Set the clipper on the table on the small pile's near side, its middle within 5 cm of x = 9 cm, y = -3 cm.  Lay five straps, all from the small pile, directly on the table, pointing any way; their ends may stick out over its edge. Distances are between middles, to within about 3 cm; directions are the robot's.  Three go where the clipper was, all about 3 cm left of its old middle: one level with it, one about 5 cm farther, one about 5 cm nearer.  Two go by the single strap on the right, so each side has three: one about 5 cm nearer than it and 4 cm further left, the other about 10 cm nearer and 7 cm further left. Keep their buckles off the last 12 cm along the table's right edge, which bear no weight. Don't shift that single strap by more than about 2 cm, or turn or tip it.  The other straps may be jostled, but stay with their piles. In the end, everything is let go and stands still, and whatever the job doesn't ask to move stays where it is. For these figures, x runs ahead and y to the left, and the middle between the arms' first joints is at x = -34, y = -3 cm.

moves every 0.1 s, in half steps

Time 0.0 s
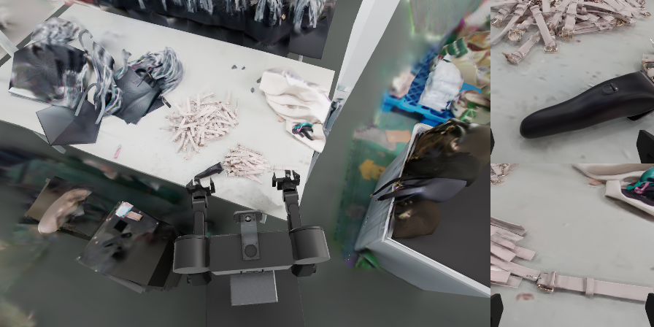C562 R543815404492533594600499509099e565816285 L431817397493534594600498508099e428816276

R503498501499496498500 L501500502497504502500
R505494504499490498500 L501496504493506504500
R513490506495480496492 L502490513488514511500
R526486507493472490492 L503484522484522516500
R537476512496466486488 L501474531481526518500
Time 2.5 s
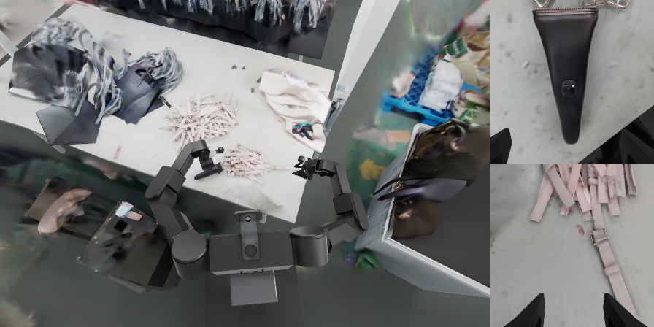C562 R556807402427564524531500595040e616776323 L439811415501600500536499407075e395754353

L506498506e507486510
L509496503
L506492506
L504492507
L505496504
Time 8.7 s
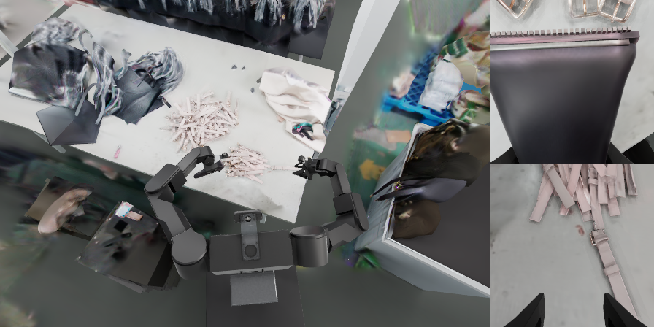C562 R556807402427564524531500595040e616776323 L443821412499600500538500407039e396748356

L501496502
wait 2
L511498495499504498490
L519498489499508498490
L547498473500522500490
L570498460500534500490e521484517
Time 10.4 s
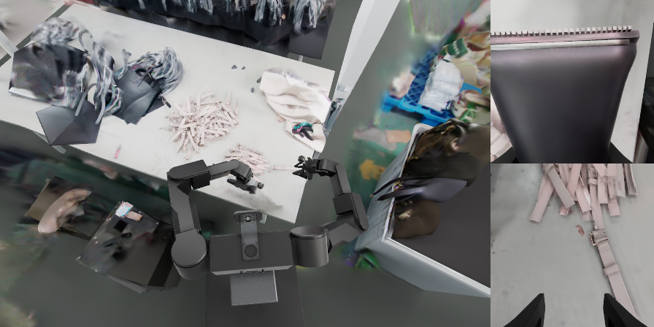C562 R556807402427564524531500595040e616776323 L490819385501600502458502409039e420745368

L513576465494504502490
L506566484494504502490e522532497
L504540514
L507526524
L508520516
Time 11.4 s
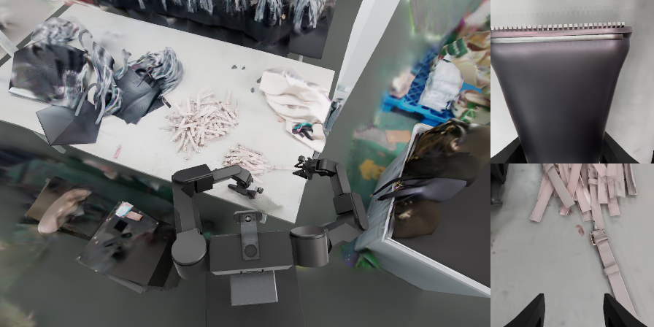C562 R556807402427564524531500595040e616776323 L490833384500600499458499409053e423752368

L509510496501502502519
L511510495
L508508497
L502508499
L499508498
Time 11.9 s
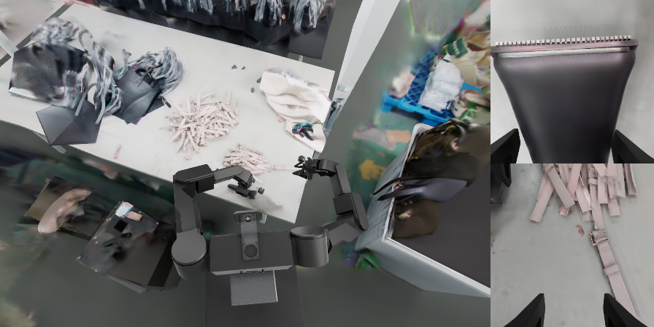C562 R556807402427564524531500595040e616776323 L491833384500600500457500410063e424752368

L498500501
L501492504
L501476512
L500464514
L500426529
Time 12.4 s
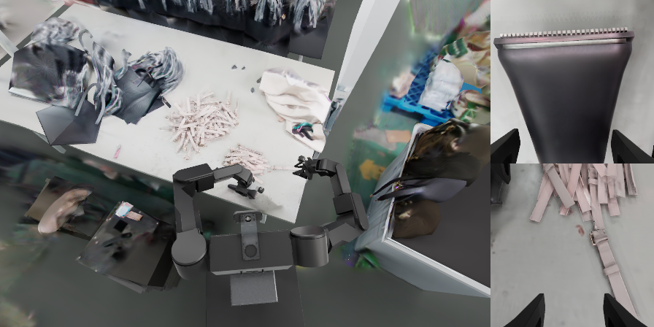C562 R556807402427564524531500595040e616776323 L491830384499600498457498410063e424751368

L500398536
L501416538517486496495
L500452522527472494495
L496490505524472493489
L491504511523470492492
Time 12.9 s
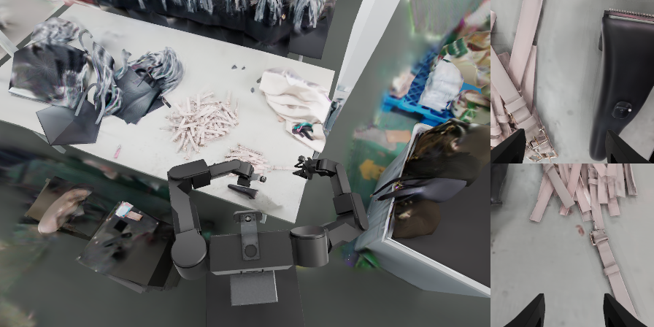C562 R556807402427564524531500595040e616776323 L492817394500599517477517404053e420745369

L493502529526466492488
L493496536528466491493e489506495
L492498534524470493491e496502498
L487502528522476500495
L495498521515482497495
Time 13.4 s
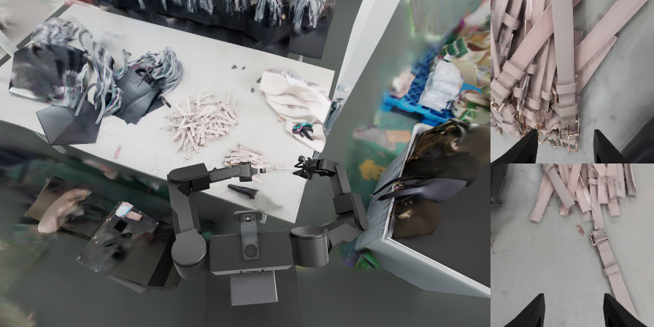C562 R556807402427564524531500595040e616776323 L491817405496592540505540408038e419748367

L501504504507490496500
L497502499
Le499488503
L499496498e501486504
L498496497
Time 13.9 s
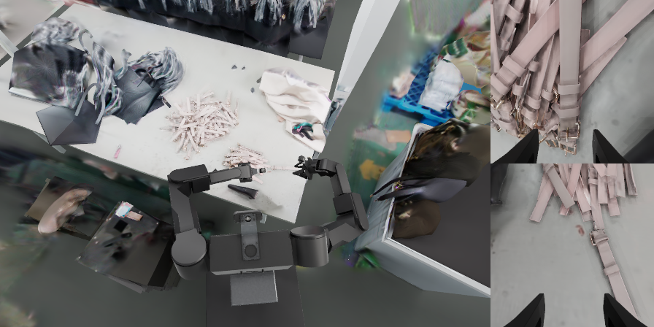C562 R556807402427564524531500595040e616776323 L490818406495591542510542410037e419749367

L501492497
L499492496
L501494497
hold
hold
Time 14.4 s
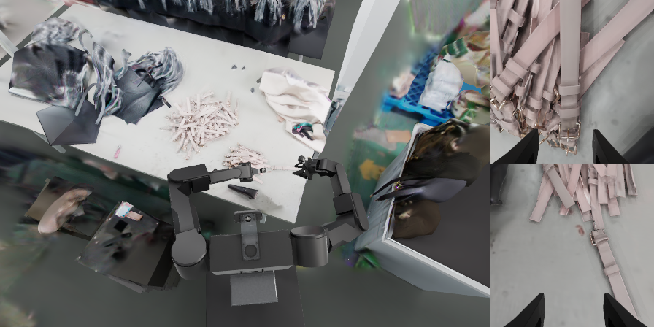C562 R556807402427564524531500595040e616776323 L491817405496591542509542410037e419749367

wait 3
L494506499
L490512499
L475530502499498503500
L461548507499494503500
L455560516499492503500
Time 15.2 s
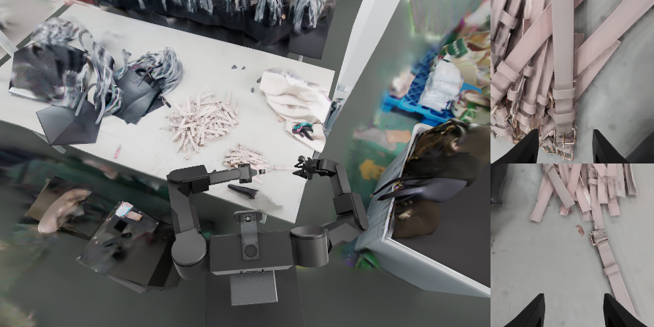C562 R556807402427564524531500595040e616776323 L490821405499591542509542410037e419750367

L453568524498492504500
L463556532501494504500
L470544534502494506500
L480534528501494504500
L486528522
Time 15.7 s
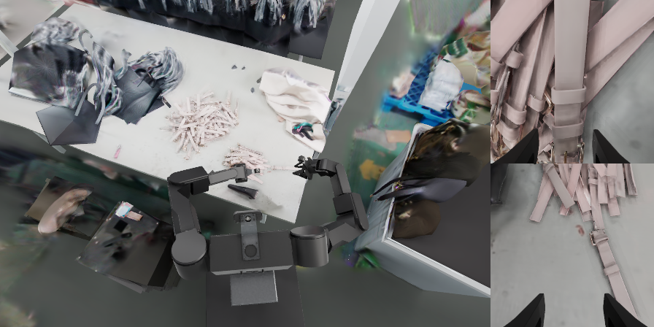C562 R556807402427564524531500595040e616776323 L483831411496591541512541410037e419753366

L497522514
L502518511
L500514507
L498512504
L499512503
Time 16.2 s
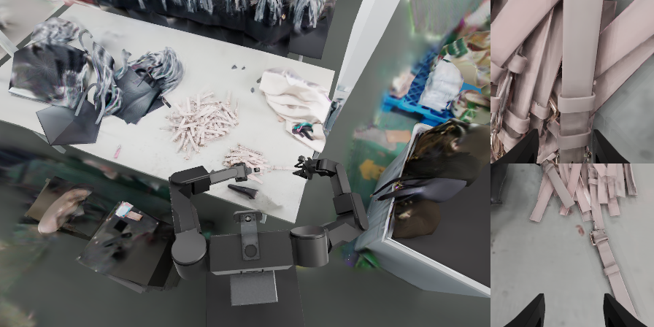C562 R556807402427564524531500595040e616776323 L483832413496591541512542410037e420753366

L499512503
L500508500
L500506500
L499506498
L499504498
L499504498
L499504498
L499504498
L499504498
L499504498
L499504498
L501504497
L499504498500500500495
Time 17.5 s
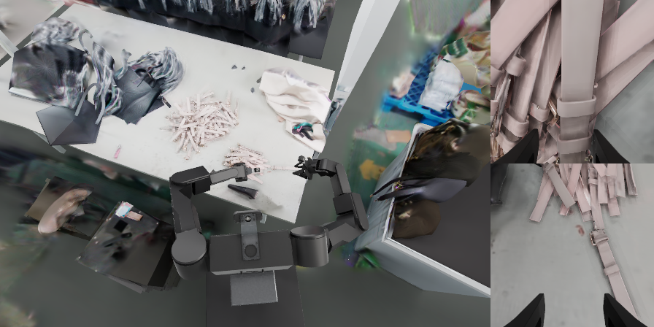C562 R556807402427564524531500595040e616776323 L483833413495591542512542410036e420754366

L499504498500500500495
L501504497498500501490
L501506494498500501490
L500506493497502499490
L501508490497502499490
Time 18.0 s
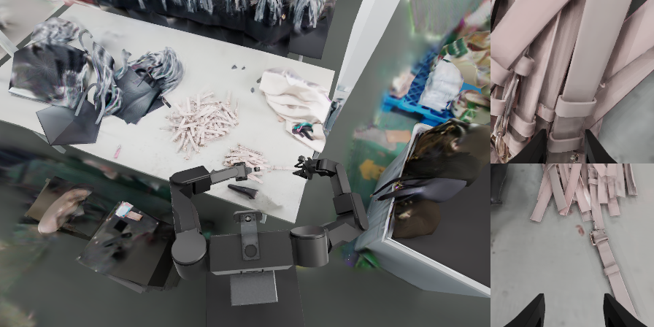C562 R556807402427564524531500595040e616776323 L483832414495590543512543411026e421754366

L501508490497502499495
L501508490497502499495
L501504490497502499495
L501500490497502499505
L499490491
L500480493
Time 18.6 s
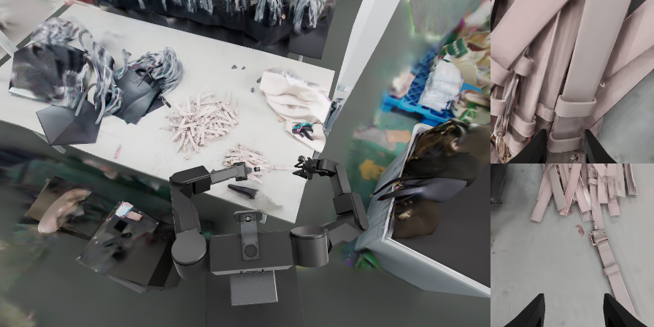C562 R556807402427564524531500595040e616776323 L483832414494590542511543410026e420753366

L485458503
L477434513
L462420518
L454416521506496498500
L468440500
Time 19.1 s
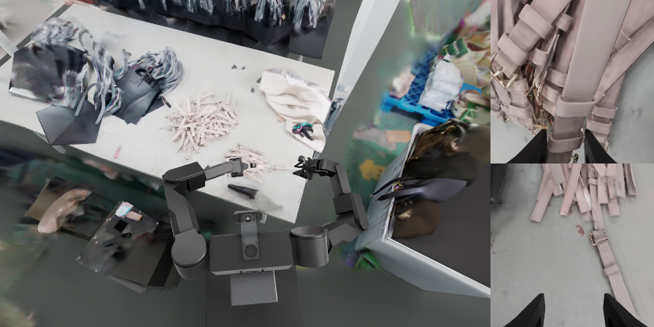C562 R556807402427564524531500595040e616776323 L478823415493591541511542410026e415747366

L487460480
L498472482
L497478492
L494480502
L492482503
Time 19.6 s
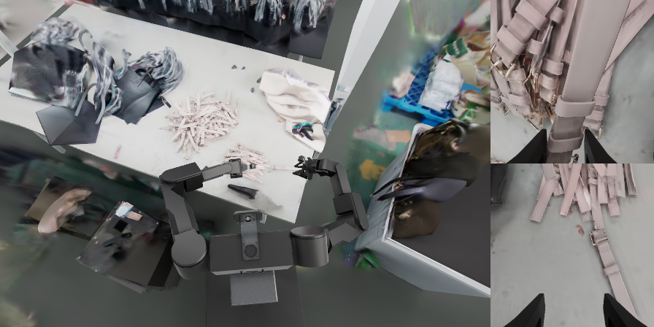C562 R556807402427564524531500595040e616776323 L477820412494591541510542410026e412746365

L492482503
L493484504
L498490501
L502496499
hold
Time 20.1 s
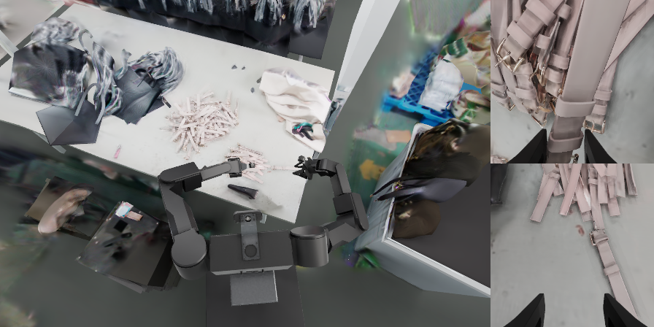C562 R556807402427564524531500595040e616776323 L476818412495591542511542410026e410744365

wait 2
L487500502497500499500
L474500505494498499500
L441502516489496498500
L419504523484494498500
L383506538484486501500
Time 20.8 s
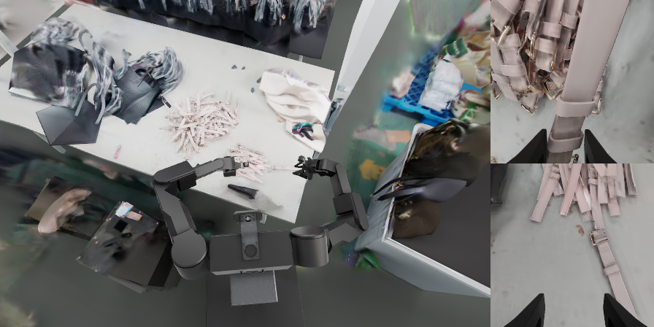C562 R556807402427564524531500595040e616776323 L469818412498594533510533406025e406742363

L369506542480486499500
L365508543480486499500
L363508546481484501500e474490486
L364510541479484502500e488496493
L365512543477482498500
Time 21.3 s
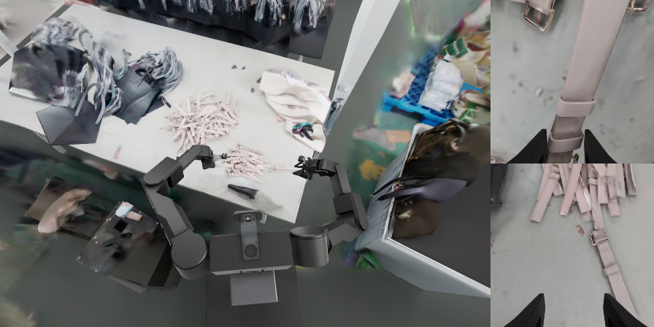C562 R556807402427564524531500595040e616776323 L439820419501599511516511402025e398737360

L366524534477482501500
L369524535481480503500
L428548515488488503500
L469570501497492507500
L497574492
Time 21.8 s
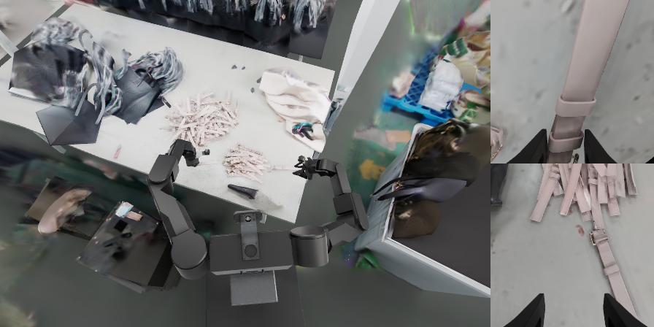C562 R556807402427564524531500595040e616776323 L418827423502600502525501403025e403739362

L504572495495502503500
L504544509
L502528513
R491502501499502496500 L495520511
R484506501500504493500 L494516509497500507500
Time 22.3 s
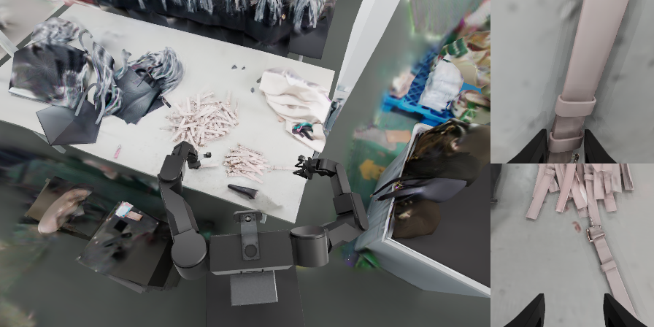C562 R557807403429566525534500594040e615776323 L418835425502600501525500403025e412743366

R457510497501504483500 L498512504
R436518495499508474500 L501510502
R404520490499506469500 L501508497499500503514
R385522490498506468500 L501508497498500504511
R377520493499506469500 L503504498498502501507
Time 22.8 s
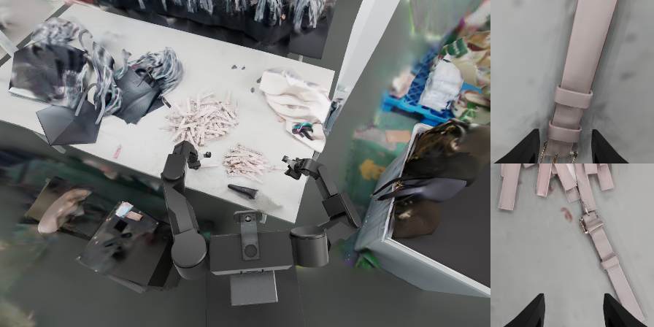C562 R545814405458585531547492588040e608781328 L418835425501600501525501403036e415743367

R381510503500508468500 L503500501
R385506505500508468500 L502488506
R385508505500508468500e416514573 L499478510
R388512505500510468500e414502580 L503452522
R395514505500508464500 L504430531
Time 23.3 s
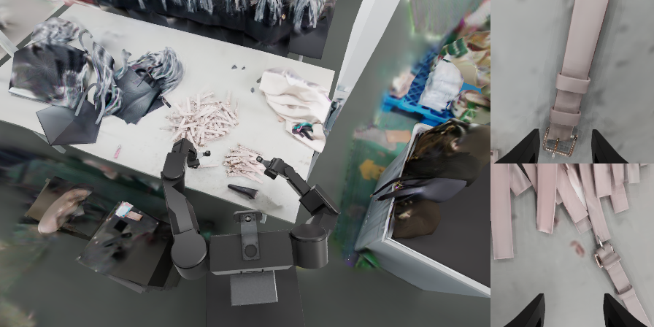C562 R524818408494594533554475580040e590785344 L417830426500600499524499403036e414741367

R398516506497508471496 L508418523
R413522507496506469500e435390626 L508416512
R451512513499502474500 L507442481
R471508517501500480500 L496466462e406502453
R476516500497502495500e470482523 L504488466e439512466
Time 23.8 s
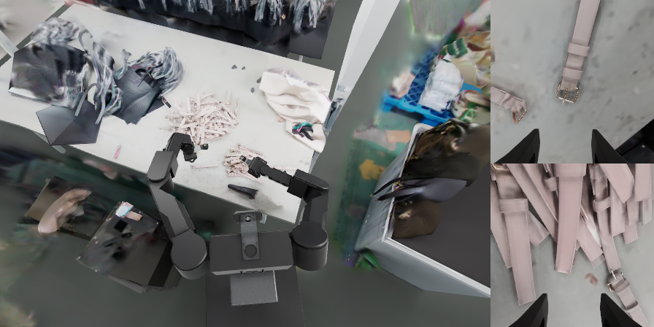C562 R511820411513594532555466576036e577771364 L416814426496600500526501403036e403734363

R485510496 L522506483499504491500
R490498499 L520510494
R490498499 L517508496
R490498499 L515508497
R490498499 L513508498
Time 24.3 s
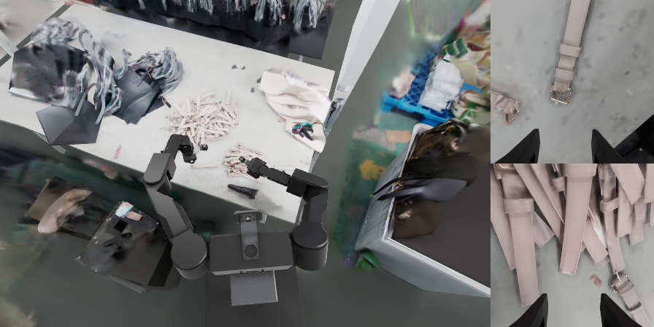C562 R510821410515594531554466577036e576769365 L416814424500600500526500403036e399735361

R490498499 L513506498
R490500499 L509504499
R493500500 L504502499
hold
hold
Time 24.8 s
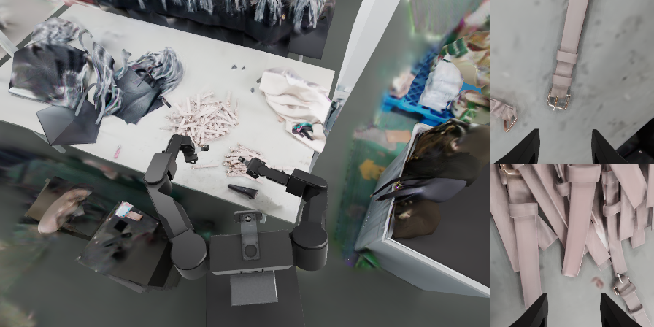C562 R509821410514594531554466577036e575769365 L418815424500600500525500403036e400735361

hold
R499506498
R499514498501502502500
R498532501502508503500
R497554499502510503500e488502503
R502564499498506501500e486496507
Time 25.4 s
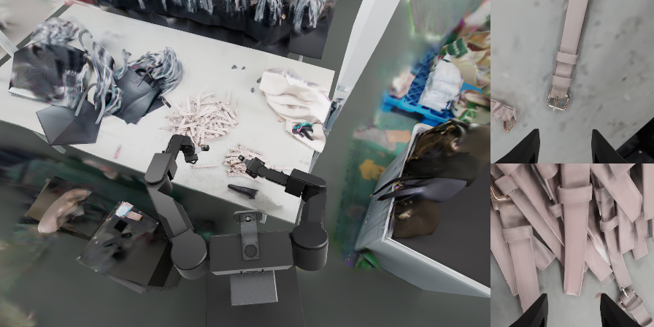C562 R507827412512594533559467574036e573770365 L418815424500600500525500403036e400735361

R511560502496500493500
R512532521
R506524520
R506520513
R504518509e491486511
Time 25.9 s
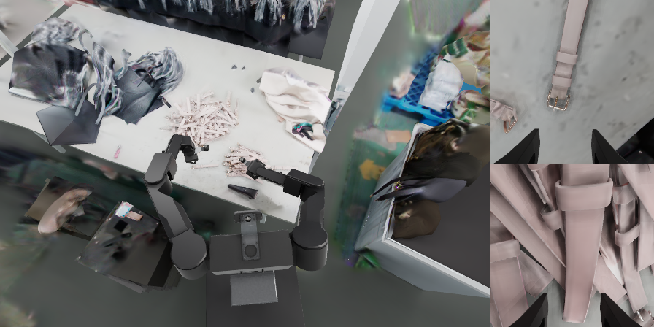C562 R509834415513594533559466573036e571770366 L418815424500600500525500403036e400735361

R503514505e492482513
R506506508
R502504503
R502506499
R501506497
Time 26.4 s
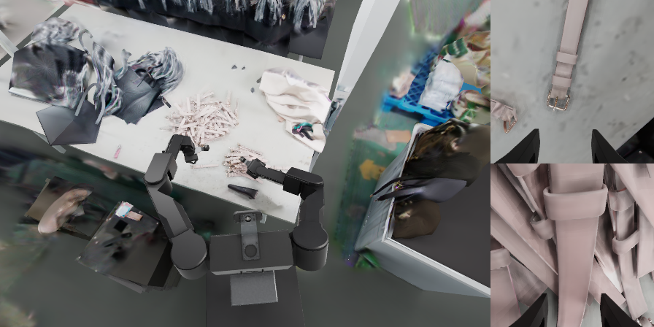C562 R509835416514594532559466573036e570767368 L418815424500600500525500403036e400735361

R501504497
R499504496
R498504497
R498504497
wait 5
R502502499500500500495
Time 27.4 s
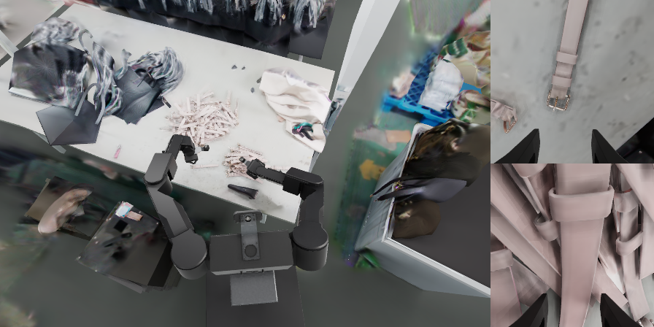C562 R509836416514594532559466573035e570767368 L418815424500600500525500403036e400735361

R502502499500500500495
R502502499500500500490
R502502499500500500490
R502502499500500500490
R502502499500500500490
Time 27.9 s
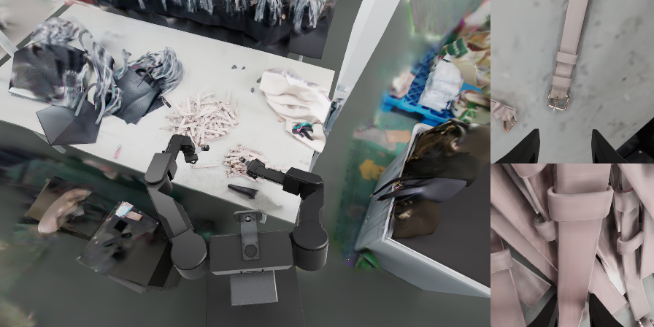C562 R509836416514594532559466573020e570767368 L418815424500600500525500403036e400735361

R502500499500500500490
R502500499500500500491
R501500502500500500495
R501498502500500500495
R501496502500500500495
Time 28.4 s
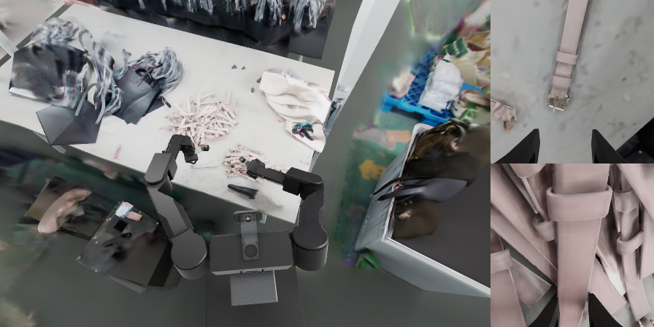C562 R509836416514594532559466573020e570767368 L418815424500600500525500403036e400735361

R501494502500500500505
R502486506
R501476509
R502454513e507460517
R502438518e509448520
R508424516506498498500
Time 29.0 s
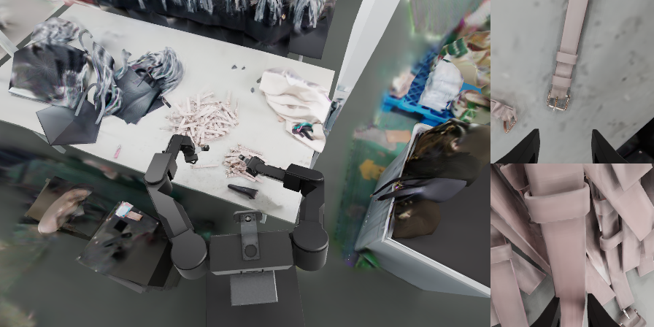C562 R508829417514594531559467574018e570762370 L418815424500600500525500403036e400735361

R515432504
R513452487
R508464480e525464505
R504474488e516468506
R507480503504496499500
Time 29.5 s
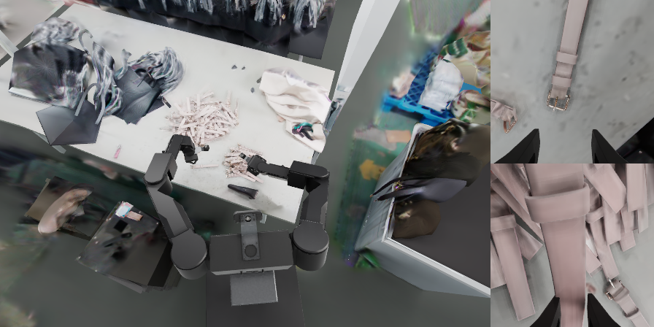C562 R510821414514594531559467574018e574756372 L418815424500600500525500403036e400735361

R507490503
R509492503
R508492504
R507492503
R505492504
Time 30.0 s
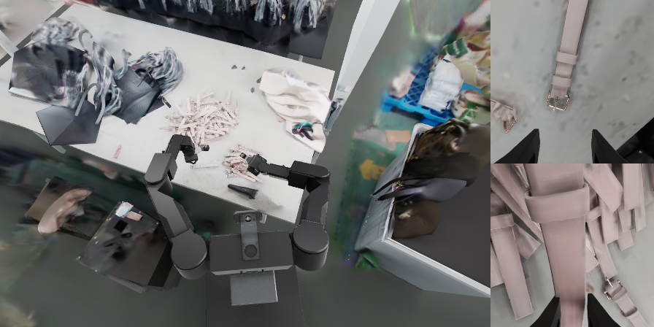C562 R510821414514594532559467574018e574756372 L418815424500600500525500403036e400735361

R502494503
R502494503502500499505
R501496502
hold
hold
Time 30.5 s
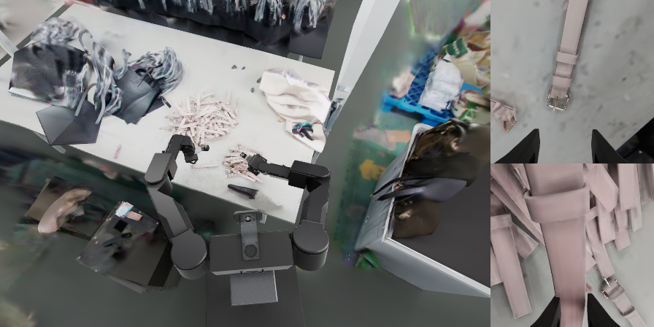C562 R510820415513594532559466574018e574755372 L418815424500600500525500403036e400735361

hold
R512500497494496499500
R524502493492494498500
R562500488482490495500
R586502481474482493500e558446493
R614498484472480490500e568432486
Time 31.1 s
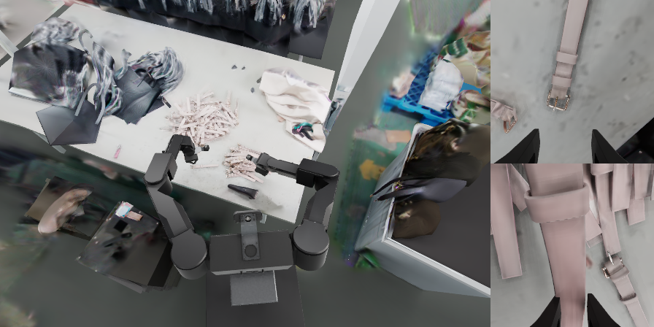C562 R519821411512597520551477583018e582750370 L418815424500600500525500403036e400735361

R630498482467474483500
R630510475462476487500
R631516477464480486500
R598540478478490488500
R558562478491500494500e503500498
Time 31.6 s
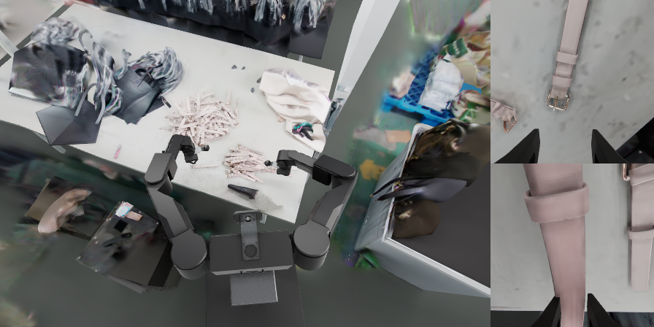C562 R548824404519598496528498596018e595740365 L418815424500600500525500403036e400735361

R521574481495500496500e481512511
R513570491494498492500
R501548516
R489542512
R492536503
